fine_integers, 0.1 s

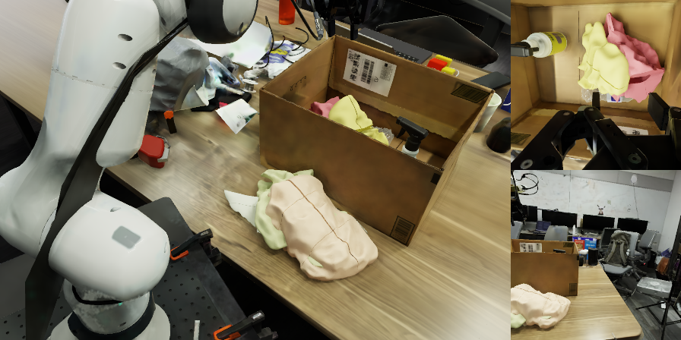R 659 287 388, 6 -17 -98, -35 92 -19, 55. Camera 41 -386 845, 35 61 -71, 87 -50 0
65904,28674,38849,-5553,30460,-2864,5459

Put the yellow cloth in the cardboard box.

66362,28976,38614,-5706,30451,-2706,5518
